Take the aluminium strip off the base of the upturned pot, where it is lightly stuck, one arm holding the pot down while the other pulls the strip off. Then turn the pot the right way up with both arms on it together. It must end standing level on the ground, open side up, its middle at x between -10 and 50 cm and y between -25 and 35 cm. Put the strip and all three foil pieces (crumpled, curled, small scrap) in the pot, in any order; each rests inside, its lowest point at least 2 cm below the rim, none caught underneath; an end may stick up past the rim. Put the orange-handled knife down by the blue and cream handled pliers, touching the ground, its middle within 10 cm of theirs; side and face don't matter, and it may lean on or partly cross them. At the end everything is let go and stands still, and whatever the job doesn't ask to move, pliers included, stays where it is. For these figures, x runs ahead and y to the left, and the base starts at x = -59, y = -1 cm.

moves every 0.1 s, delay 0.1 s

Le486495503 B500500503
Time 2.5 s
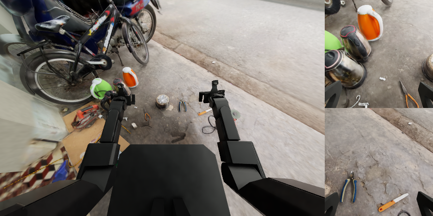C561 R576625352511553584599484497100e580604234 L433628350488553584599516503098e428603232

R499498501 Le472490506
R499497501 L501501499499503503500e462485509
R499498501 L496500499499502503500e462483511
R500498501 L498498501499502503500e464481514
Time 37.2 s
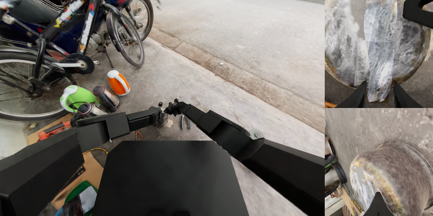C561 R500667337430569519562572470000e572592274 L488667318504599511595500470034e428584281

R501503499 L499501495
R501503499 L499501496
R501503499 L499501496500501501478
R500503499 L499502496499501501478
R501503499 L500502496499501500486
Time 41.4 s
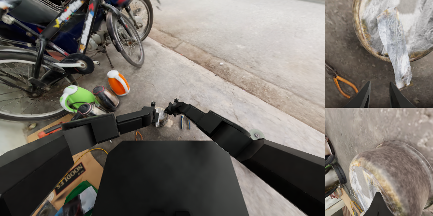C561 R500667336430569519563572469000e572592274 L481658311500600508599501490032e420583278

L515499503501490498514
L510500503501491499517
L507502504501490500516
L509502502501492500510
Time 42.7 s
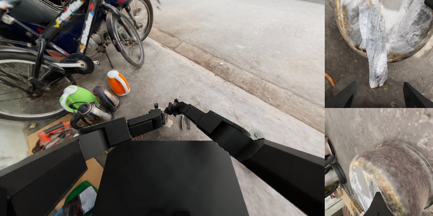C561 R500667336430569519563572469000e572592274 L488660310500600510600500506059e429589275

L501500503
hold
hold
hold
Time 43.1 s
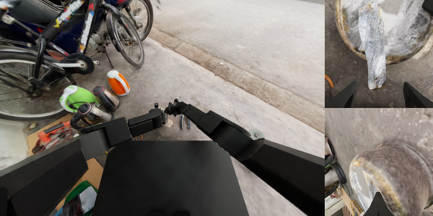C561 R500667336430569519563572469000e572592274 L489660311500599510600500507059e429589275

hold
L499506500
L499511500499499499500
L498516497
L498516495
L499512495
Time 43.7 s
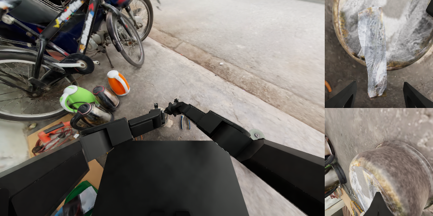C561 R500667336430569519563572469000e572592274 L488663312500599511600499507059e430590274

L500509496
L500508498
L499509497
L499508496
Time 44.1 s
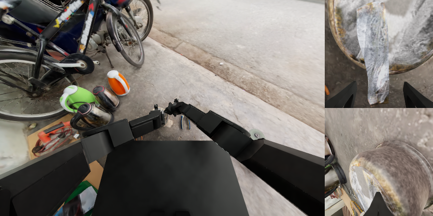C561 R500667336430569519563572469000e572592274 L488666311500599511600499507059e431591273

L499508496498499500500
L501509497
L501506497
L500504496
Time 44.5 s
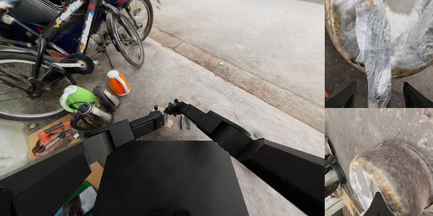C561 R500667336430569519563572469000e572592274 L488668311500599510600500508059e431592272

L500503497
L500502497
L500502498
L500502497
L500502498
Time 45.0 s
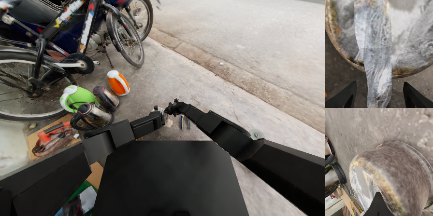C561 R500667336430569519563572469000e572592274 L488669311500600510600499508059e432592272

L500501499
L499501500
hold
hold
L499501500500500500484
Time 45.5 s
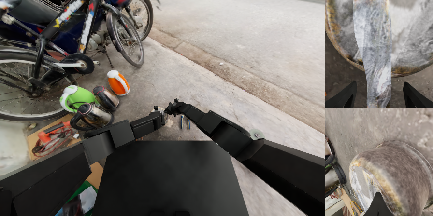C561 R500667336430569519563572469000e572592274 L488669310500600509600499508059e432592272

L499501500500500500484
L499501500500500500489
hold
hold
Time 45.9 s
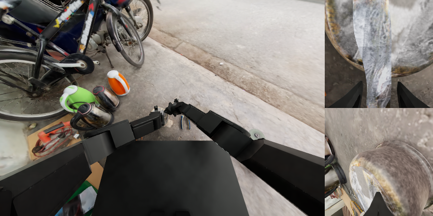C561 R500667336430569519563572469000e572592274 L488669310500600509600499508043e432592272

hold
L500500500500500500489
L500501500500500500489
L500501500500500500493
hold
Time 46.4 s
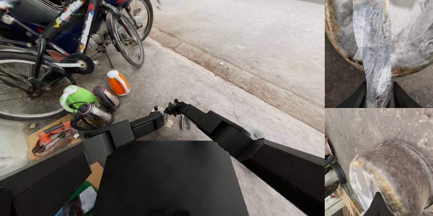C561 R500667336430569519563572469000e572592274 L488669310500600509600499508033e432592272

hold
hold
L500501500500500500493
L500501500500500500493
L500501500500500500494
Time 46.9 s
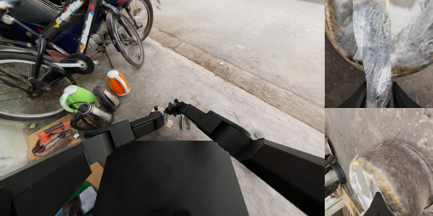C561 R500667336430569519563572469000e572592274 L488669310500600509600499508028e432592272

hold
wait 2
L500501500500500500485
L500501500500500500485
L500501500500500500487
